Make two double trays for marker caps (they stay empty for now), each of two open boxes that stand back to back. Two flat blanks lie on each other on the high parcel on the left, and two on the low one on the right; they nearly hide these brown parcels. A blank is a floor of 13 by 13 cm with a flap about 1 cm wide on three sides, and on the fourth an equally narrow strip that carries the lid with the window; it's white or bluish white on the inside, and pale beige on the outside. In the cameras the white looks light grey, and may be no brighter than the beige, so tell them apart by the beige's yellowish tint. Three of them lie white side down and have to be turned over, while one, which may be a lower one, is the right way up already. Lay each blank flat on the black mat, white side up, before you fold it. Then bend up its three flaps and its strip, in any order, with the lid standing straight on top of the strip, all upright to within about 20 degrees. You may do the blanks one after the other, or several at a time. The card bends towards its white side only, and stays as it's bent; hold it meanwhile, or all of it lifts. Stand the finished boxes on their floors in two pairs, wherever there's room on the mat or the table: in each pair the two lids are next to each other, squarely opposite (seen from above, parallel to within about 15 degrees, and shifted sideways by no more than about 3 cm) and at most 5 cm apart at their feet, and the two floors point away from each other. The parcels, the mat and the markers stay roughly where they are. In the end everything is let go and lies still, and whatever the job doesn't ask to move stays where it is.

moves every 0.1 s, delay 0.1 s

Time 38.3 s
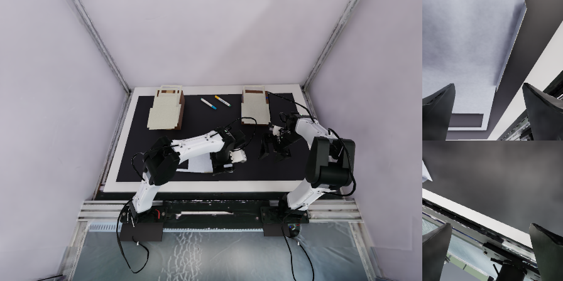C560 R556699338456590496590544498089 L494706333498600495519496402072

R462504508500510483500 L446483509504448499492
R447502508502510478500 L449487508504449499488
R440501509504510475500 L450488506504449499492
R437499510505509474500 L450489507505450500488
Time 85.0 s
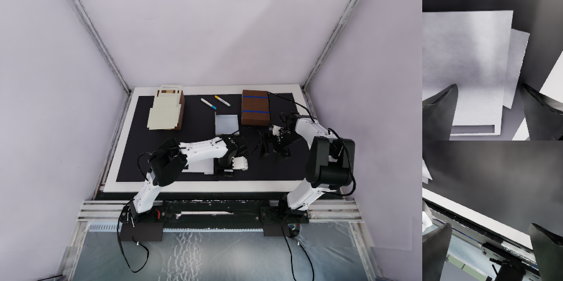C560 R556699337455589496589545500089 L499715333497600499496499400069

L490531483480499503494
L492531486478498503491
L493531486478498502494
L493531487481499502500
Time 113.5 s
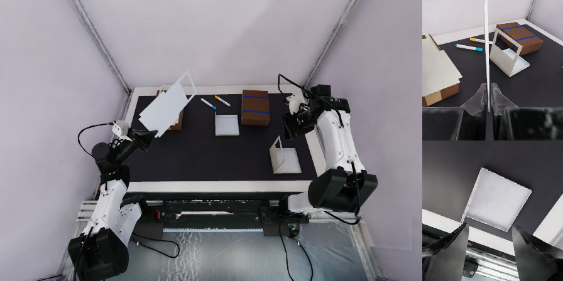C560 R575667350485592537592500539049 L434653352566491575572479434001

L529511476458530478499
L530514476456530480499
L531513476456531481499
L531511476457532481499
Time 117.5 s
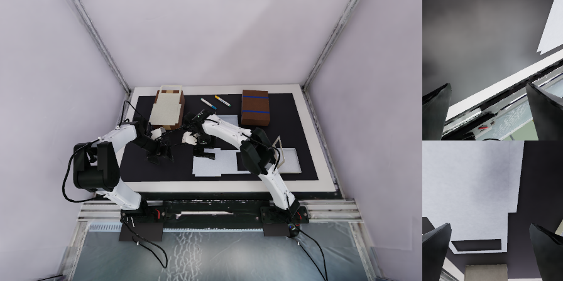C560 R492704349501600502508497600090 L432704340549587498587450495085

R490505502501496499500 L487489496
R497500501 L494491495497501500500
R500498499 L497492495497501499500
R501498498 L498493495497500499500
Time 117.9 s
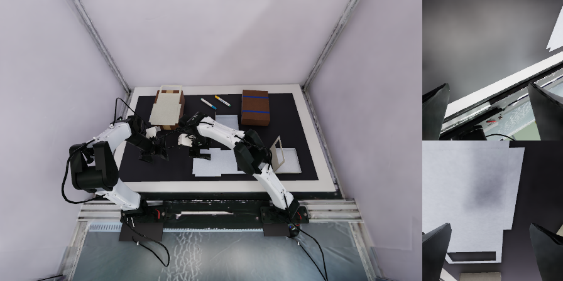C560 R488707350501600503505497600090 L428703341547588498588453494089

R501498498 L499492495497500498500
R501499498 L499492496497499498500
R501499498 L499493496497500498500
L501495497
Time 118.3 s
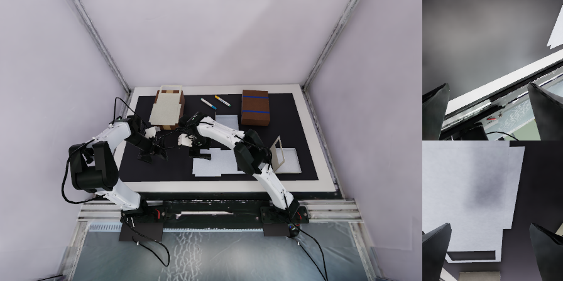C560 R488707350501600503504497600090 L427702340547588497588453494089

L502498497
L502500498
L502500499
L502500501
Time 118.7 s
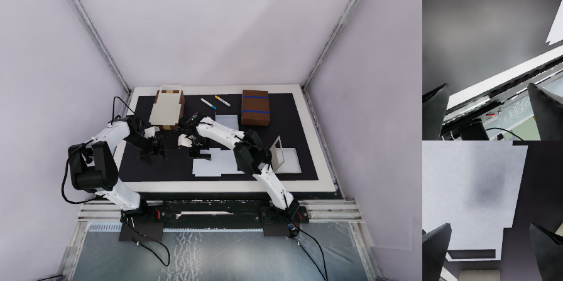C560 R488706350502600503503496600090 L427701339547588496588453495089

L502500501
L502501501
L502501501
hold
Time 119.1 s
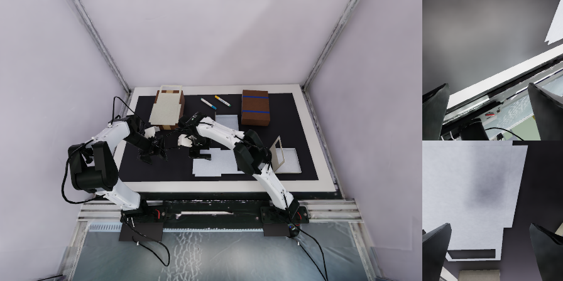C560 R488706350502600503503496600090 L427700339548588496588452495089

hold
hold
hold
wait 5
R498503502
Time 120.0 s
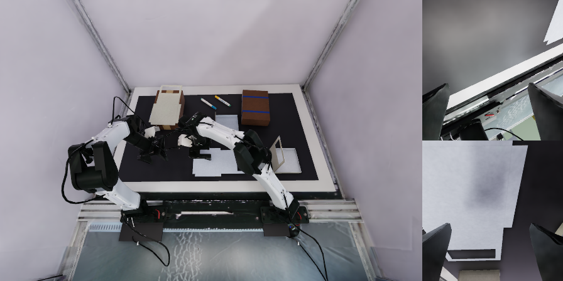C560 R488706350502600503503496600090 L427700339548588496587452495089

R497505503501500501500
R498510503
R499513501
R501516500
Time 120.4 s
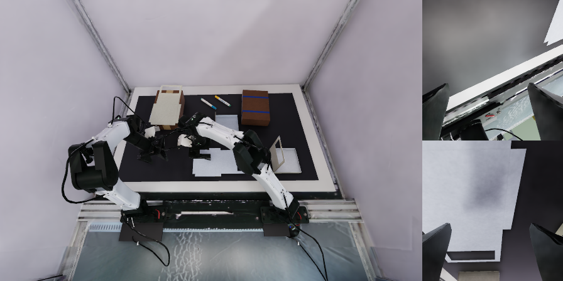C560 R488707350502600504503496600090 L427701340548588496587452495089

R503518499
R503516499
R502511500
R501510500
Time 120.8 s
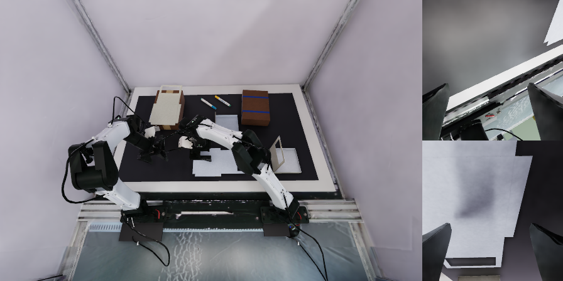C560 R488711350502600503503497600090 L427701340548588496587452495089

R501510500500500500500
R502512500
R502513500
R502516500499500499500
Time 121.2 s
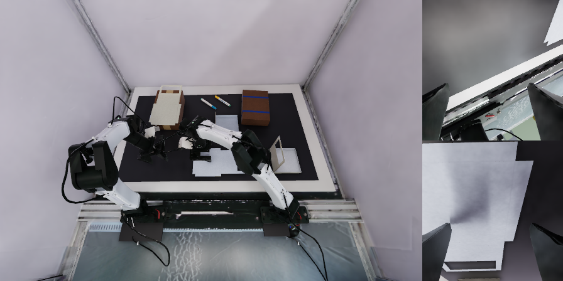C560 R488712350502600504503496600090 L427701340548588496587452495089

R503515499
R503516499
R502514500
R502516500
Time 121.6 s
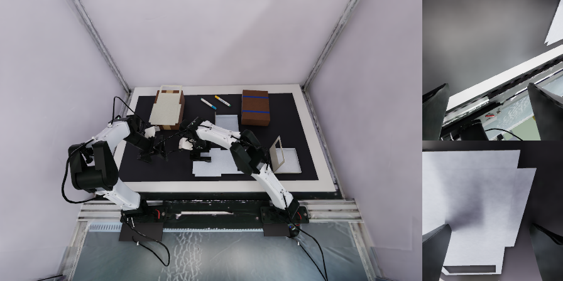C560 R488714350502600503503497600090 L427701340548588496587452495089

R502517500
R502517500
R502517500
R502517500
R502516500
R502517500
R502517500
R502517501
R502517500
R503519496497500498491
R504521492495500498491
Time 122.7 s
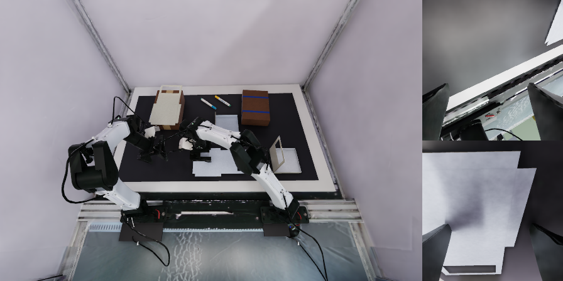C560 R488714350502600503503497600089 L427701340548588496587452495089

R505522491491500498493
R505521492488500498500
R504520495491500498495
R501519496494501500495
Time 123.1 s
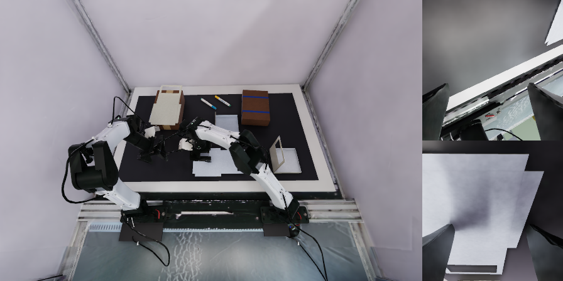C560 R488715349503600500502500600081 L427701340548588496587452495089

R501519497497501500491
R501519497498501500494
R501519500500501501490
R500519503503502501494
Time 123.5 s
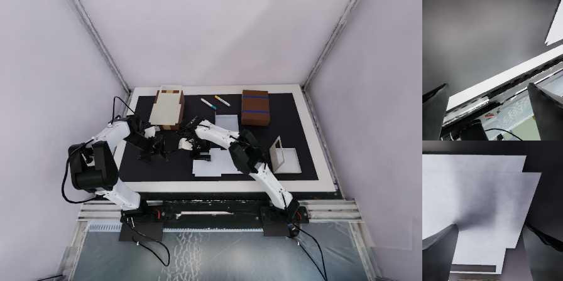C560 R488715349504600499502501600073 L427701340548588496587452495089

R500517504508502501490
R500515504512502501493
R504515499510502499493
R506516492506501497500
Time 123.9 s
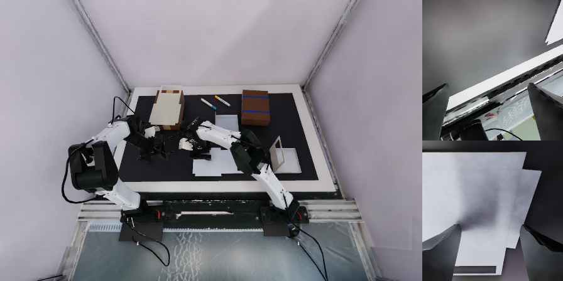C560 R488714350502600504502496600065 L427701340548588496587452495089

R507518491497501497512
R508519492489501497512
R506522496487502497510
R503525498485502498500
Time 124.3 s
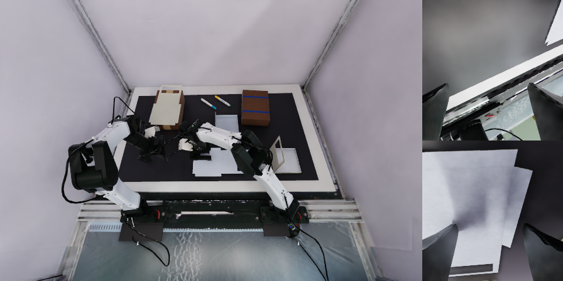C560 R488714350503600509501491600074 L427701339548588496587452495089

R501530498491502500494
R499534500497503501494
R499536498502503500490
R499539497506503500494
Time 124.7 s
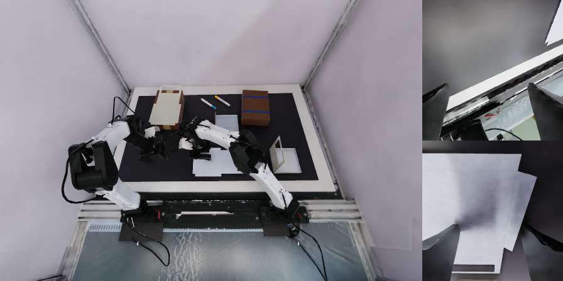C560 R488715350504600501502499600069 L427701339548588496587452495089

R501538496507503499491
R503537496507503498494
R503538494505502497495
R505535491503502497500
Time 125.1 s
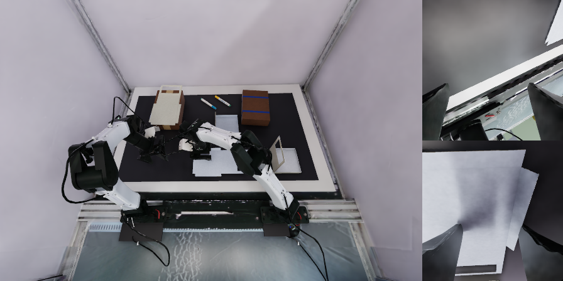C560 R488714349503600507502493600063 L427701339548588496587452495089

R507533488501502497500
R507533490499502497500
R507534490498503497500
R508534491496503497500
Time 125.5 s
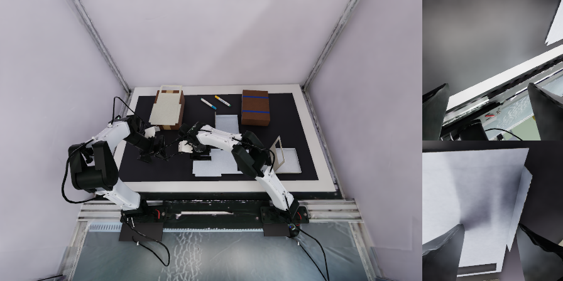C560 R488714349503599513501487599059 L427701339548588496587452495089

R507534490496503497500
R507534490496503497500
R507534490496503497500
R507534490496503497500
R507534490496503497500
R508517491493502497509
R508500492489502498509
R510495492487502497507
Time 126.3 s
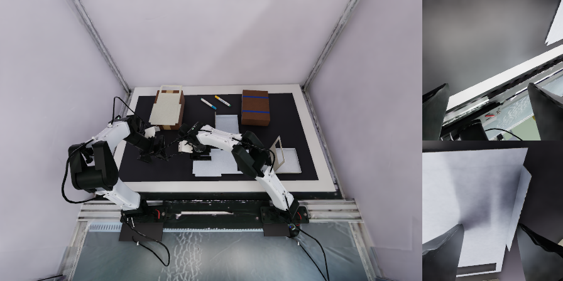C560 R488714349503599513501487599063 L427701339548588496587452495089

R509492490486502497500
R509483494489502498513
R507475497491502499513
R502477497494502501510
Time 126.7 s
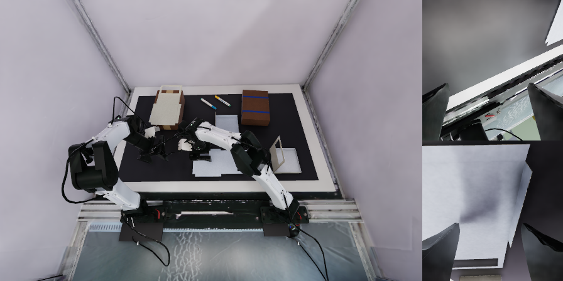C560 R488711348504600505502495600074 L427701339548588496587452495089

R500483495497503502500
R500491479497503502505
R498493466498504503505
R498494455498504504509
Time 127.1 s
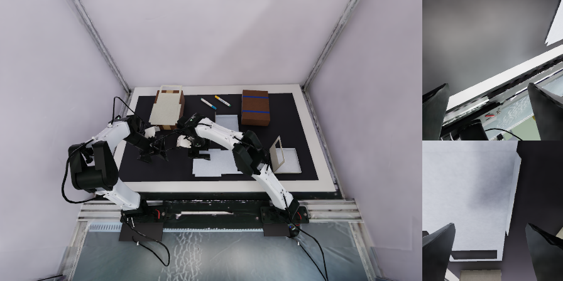C560 R488708347504600502503498600082 L427701339548588496587452495089

R491489450500503507506
R487485457502503509500
R489492465502503509500
R493502472501503507500
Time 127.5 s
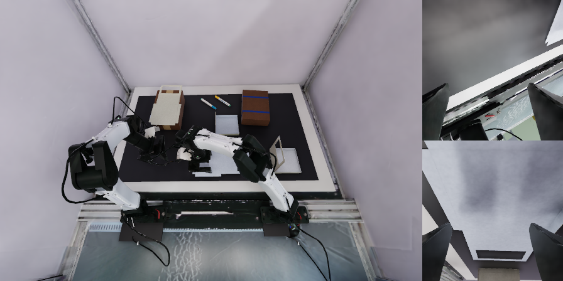C560 R488709332506600499502501600089 L427701339548588496587452495089

R497504481500503506500
R498505489500503505500
R497504494500502505500
R498501496501502505500
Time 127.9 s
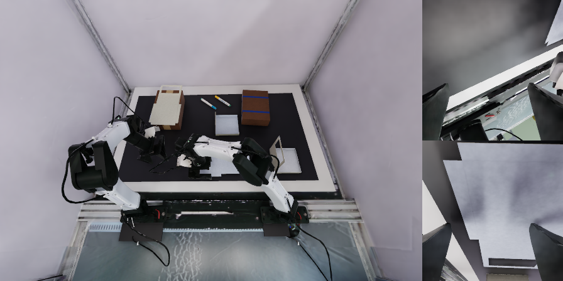C560 R488713327506600498502501600089 L427701339548588496587452495089

R499500496500502504500
R499499496500502503500
R499501496500502503500
R500504494498502503500
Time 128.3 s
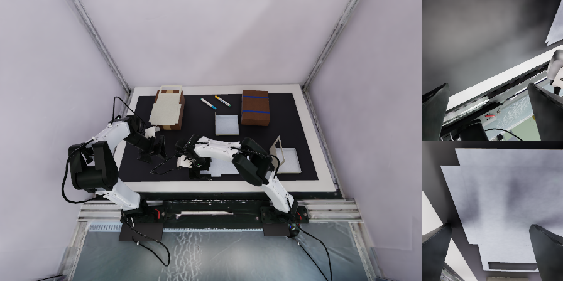C560 R488714327505600499502501600089 L427701339548588496587452495089

R501507492498502502500
R502509491497502502500
R502510490496502502500
R503512490495502501500
R503515490494502501500
R503518490493502500500
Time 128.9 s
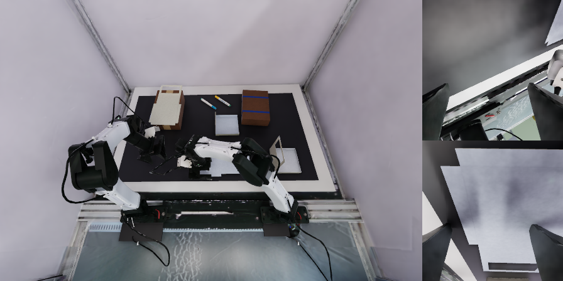C560 R488714327505600499502501600089 L427701339548588496587452495089

R503518489493502500500
R503517489493502500500
R503517489493502500500
R503517489493502500500
R503517489493502500500
R503517489493502500500
R503517489493502500500
R503517489493502500500
R502518494495502501491
R502519499498501501491
R502519500502501501493
R502518499505501500500
R503517498503501500500
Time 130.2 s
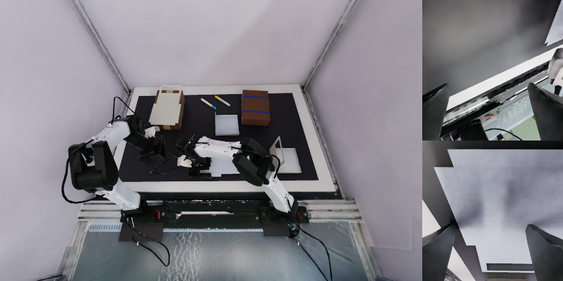C560 R488714328504600500502500600080 L427701339548588496587452495089

R504515498
R504515496496502501491
R504515494495502501491
R504514490492502501488
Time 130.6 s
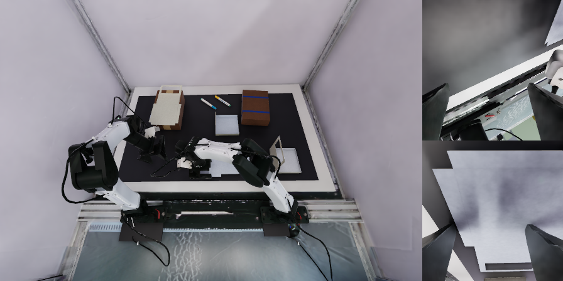C560 R488715328505600504501496600079 L427701339548588496587452495089

R505513486490501500493
R505512486485501500489
R505510486480501500490
R502511493483502501493
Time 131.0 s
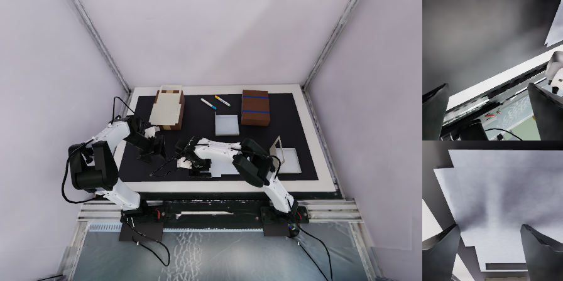C560 R488715327505600503501497600068 L427701339548588496587452495089

R500513501488503502500
R499516500497503502513
R498517499505502502513
R501520495507501501511
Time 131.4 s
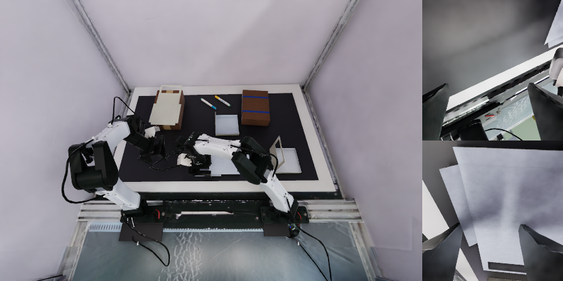C560 R488713326504600492503508600068 L427701339548588496587452495089

R503523495508501500500
R506525492500501499494
R509528488493501498494
R509527487491502498495
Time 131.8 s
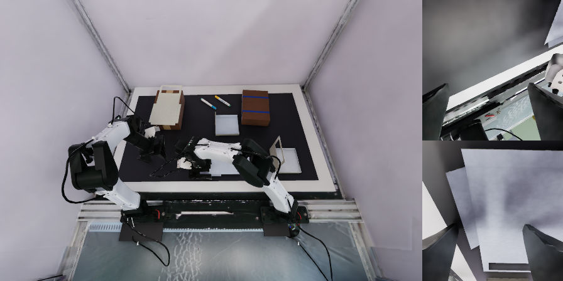C560 R488714326505600501501499600071 L427701339548588496587452495089

R509529485485501498494
R509531485481501498494
R508530488480501498491
R507530488480502498494
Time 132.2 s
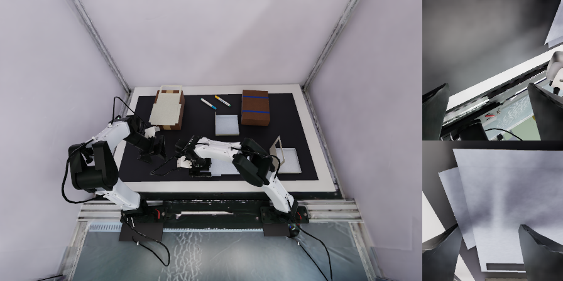C560 R488714327505600500501500600064 L427701339548588496587452495089

R507531489482501498500
R505530490485501499500
R504530492488501499500
R503529494489501500500
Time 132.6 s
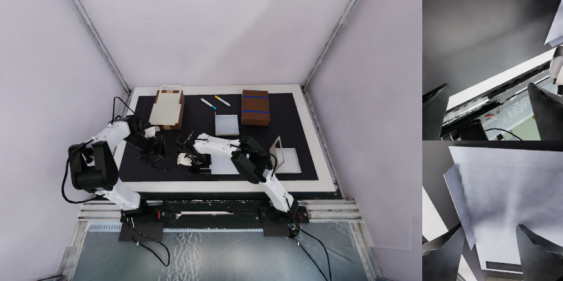C560 R488714328505600492502508600058 L427701339548588496587452495089

R502528495490501500500
R502529495491501500500
R502529495492501500500
R502529495493501500500
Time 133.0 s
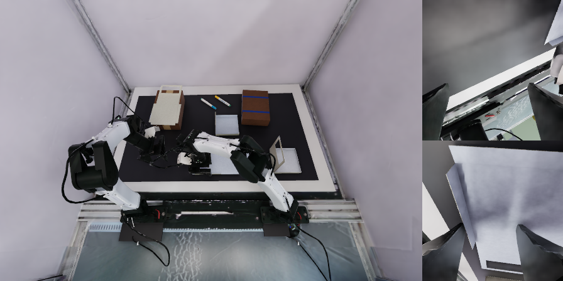C560 R488713328505599489502511599058 L427701339548588496587452495089

R502529495493501500500
R502529495493501500500
R502529495493501500500
R502529495493501500500
R502529495493501500500
R501515499501501502509
R500500503509502503509
R502495502510502502508
R504492502510502500500
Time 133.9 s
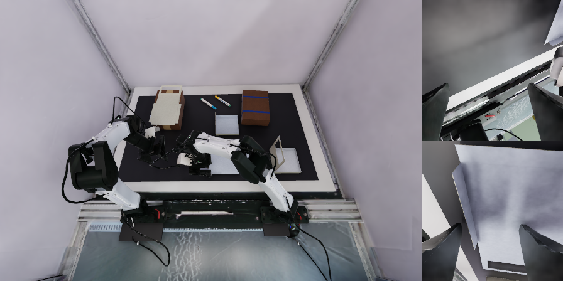C560 R488713327504599489502511599065 L427701339548588496587452495089

R505482502509503500513
R504472500508503501513
R503469498506505503509
R502468498505507504500
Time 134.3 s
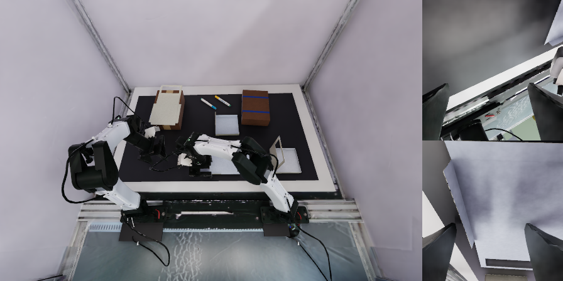C560 R488712328506600497502503600078 L427701339548588496587452495089

R510470499504517504500 L499500501500499501500
R518473500503525503500 L499500502500498501500
R531478502503536503490 L504502504500495504500
R542482504503545503490 L508503506500493508500
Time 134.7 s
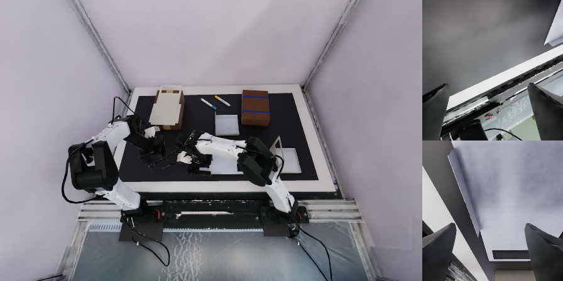C560 R489707327503600499513500599077 L427701339548588496588452496089

R550487506503550503485 L523505507500491514500
R549490508503552504492 L536505509501490519500
R547493508504552504488 L549504509502489523500
R546495507504551503493 L556503509504489526500
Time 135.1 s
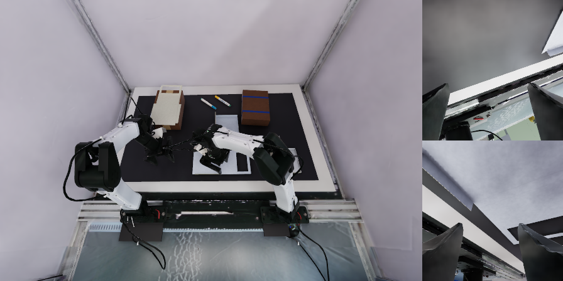C560 R505705328505600497555500584061 L436703338537593492593463500089

R546496506504551503488 L559501510505490526500
R546496506504551503492 L562500514507491526500
R547497507504550503488 L560504519507492523500
R546497508505549503492 L556507517506493521500
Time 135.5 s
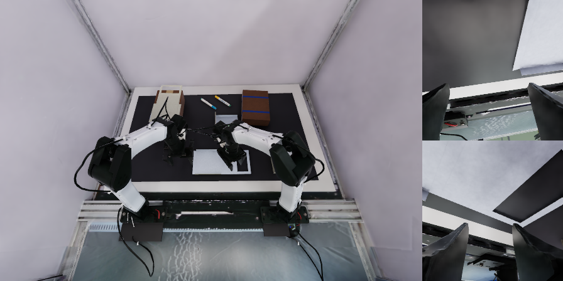C560 R520705331505600496587498549048 L458704337514599495599485498089

R541502508505543503490 L543512514505495515500
R536506507505537503494 L532515514505496510500
R524512506505527503495 L515515511505497506500
R516517504505518502500 L507514511504498503500
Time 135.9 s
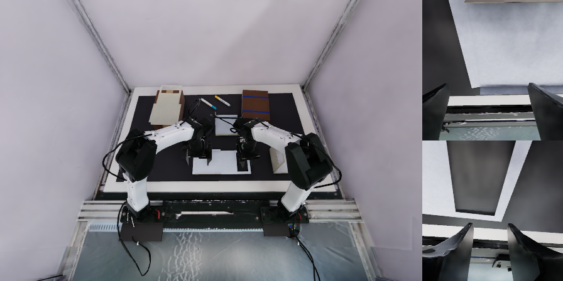C560 R533707333503600496599497510038 L473709338501600496600499497089

R507518502504511502500 L504508511505499501500
R504517501503506502500 L503506511505499500500
R502512500503504501500 L502506510504499501500
R502510499502504501500 L501508508504499501500
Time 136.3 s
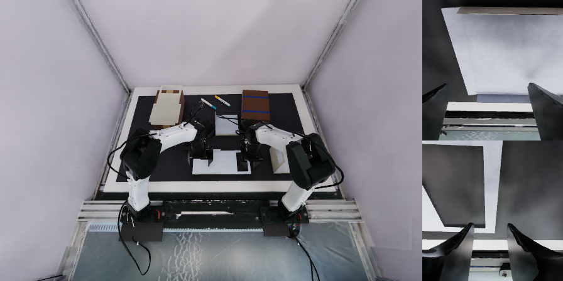C560 R536711334502600497600498501037 L474711338499600496600501498089

R503511498501504500500 L497511506503499503500
R503511497500504500500 L493514505503500505500
R504512496499503500500 L490515504502500507500
R505513495499503499500 L488516503502500508500
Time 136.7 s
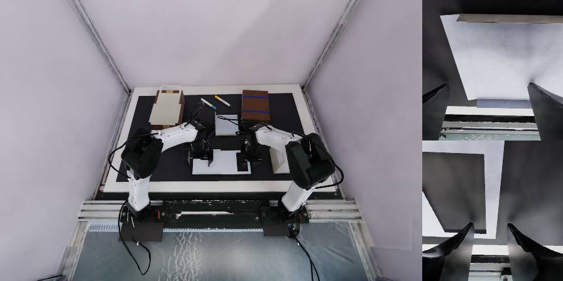C560 R536713334502600498600498501037 L473714339498600496600502498089

R506513495499503499500 L490513504502500506500
R506512495499503498500 L490513504502500506500
R506510496499503499500 L490512504502500506500
R506508496500503499500 L491512503502500506500
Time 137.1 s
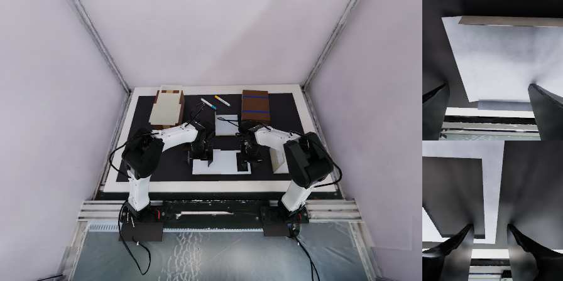C560 R536715334502600497600498501037 L473714339497600496600503498089

R506506496500503499500 L491512503502500506500
R506506496500503499500 L491512503502500506500
R506506496500503499500 L491512503502500506500
R506506496500503499500 L491512503502500506500
R506506496500503499500 L491512504502500506500
R506506496500503499500 L491512503502500506500
R505506496500503499500 L495514504502501504488
R505506496500503499500 L500515504503502501488
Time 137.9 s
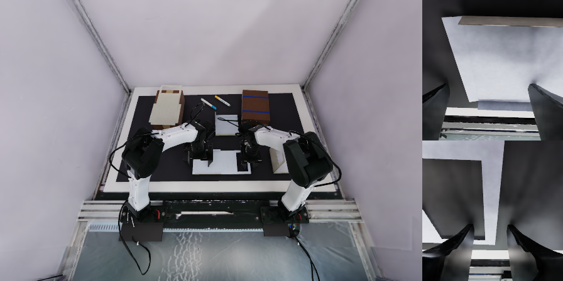C560 R536715334502600497600498501036 L473714339497600496600503498089

R506506496500503499500 L500515504502502498491
R506506496500503499500 L496514503502501495500
R506506496500503499500 L495513502502500498494
R506506496500503499500 L494512501502500503494
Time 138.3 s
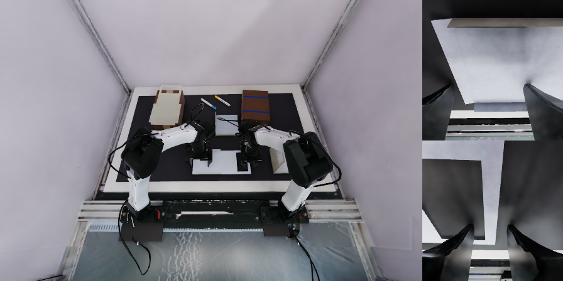C560 R536715334502600497600498500036 L475715339503600497600497498077

R506506496500503499500 L490510501501500508491
R505506496500503499500 L486509500501500511494
R505506496 L485508502501500516490
R506506496 L485506503501500520492
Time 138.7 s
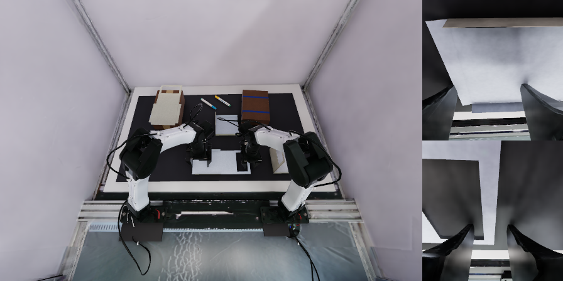C560 R536715334502600497600498500036 L475715338504600497600496498069

R506506496 L491507505502500518493
R506506496 L498509507503501513500
R506506496 L497511508504501504512
R505506496 L496513508504501497513
